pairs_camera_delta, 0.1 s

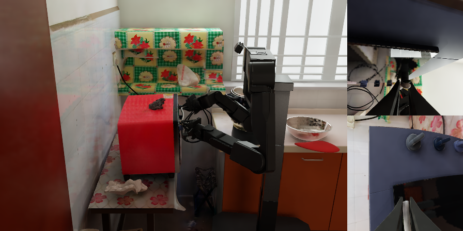R 53 -48 2018, -76 19 63, 40 89 22, 10. L 51 38 1806, -73 -32 60, -3 -87 -49, 12. Camera 949, 0 -94 -34

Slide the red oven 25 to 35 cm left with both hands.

R: position x=-10 y=-7 z=-34 rotation rx=-2.6 ry=-4.1 rz=+2.1 grip=-10 | L: position x=+21 y=-7 z=-3 rotation rx=+1.5 ry=+2.0 rz=+0.8 grip=-12
